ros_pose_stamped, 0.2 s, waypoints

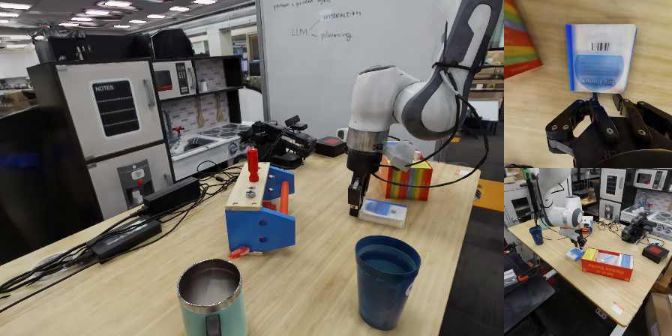R 520 -75 12, 5 1 -100, -13 99 0, 36. Camera 310 562 386, 61 -70 -36, -77 -64 -6
pose: {position: {x: 0.5196, y: -0.0753, z: 0.0125}, orientation: {x: -0.063, y: 0.998, z: 0.003, w: 0.024}}
gripper: {position: 0.0361}

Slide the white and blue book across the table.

pose: {position: {x: 0.4713, y: -0.0796, z: 0.0246}, orientation: {x: -0.116, y: 0.993, z: 0.002, w: 0.021}}
gripper: {position: 0.0358}
